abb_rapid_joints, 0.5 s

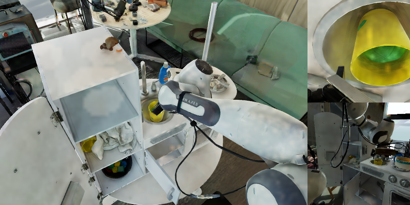R joints 46 -14 -65 -126 12 142 -53, 580 -175 36, 46 19 -87, -39 92 0, 88. Camera 84 221 780, 53 -40 -75, -60 -80 0
MoveAbsJ [45.6,-13.7,-65.1,-125.8,12.0,141.8,-53.2], vmax, fine, tool0;
g_MoveTo 88.4;

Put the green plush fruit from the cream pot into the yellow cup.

MoveAbsJ [38.2,-19.3,-57.8,-124.7,5.2,136.6,-48.3], vmax, fine, tool0;
